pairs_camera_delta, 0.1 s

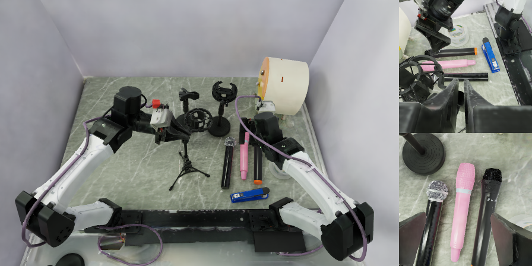R 204 5 919, -5 -35 94, 100 0 5, 84. L -39 6 735, 98 17 12, -12 92 -38, 8. Camera 961, 2 -52 -86

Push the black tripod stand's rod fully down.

R: position x=+7 y=+7 z=-14 rotation rx=-2.5 ry=-1.9 rz=-6.1 grip=+2 | L: position x=-4 y=+31 z=+45 rotation rx=-2.2 ry=-1.7 rz=+0.0 grip=-1
